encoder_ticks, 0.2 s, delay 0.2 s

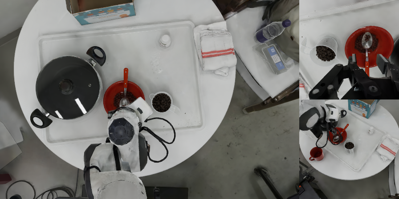R joints -6 17 3 -143 -14 172 15, 514 0 177, 19 -1 -98, 5 100 0, 44. Camera 456 -77 1485, 8 1 -100, 4 -100 0
1981,2246,2085,416,1884,4007,2214,44

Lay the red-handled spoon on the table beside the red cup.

2036,2446,2065,691,1884,3969,2239,44
